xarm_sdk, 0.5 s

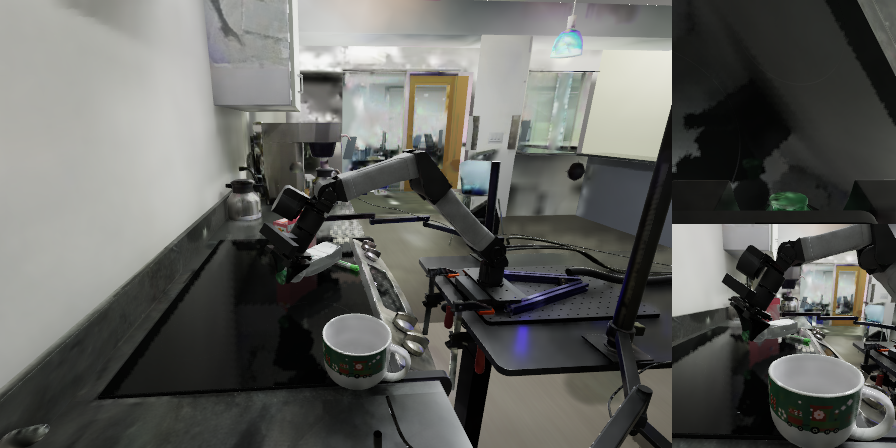R 569 26 65, 53 6 -84, 71 -57 41, 28. Camera 500 814 441, -7 -95 -29, -100 8 0
arm.set_servo_cartesian([569.3, 26.3, 65.5, 154.2, -20.2, 60.6])
arm.set_gripper_position(322)

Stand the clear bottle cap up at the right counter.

arm.set_servo_cartesian([533.7, -26.5, 143.7, 148.0, -21.3, 65.6])
arm.set_gripper_position(124)
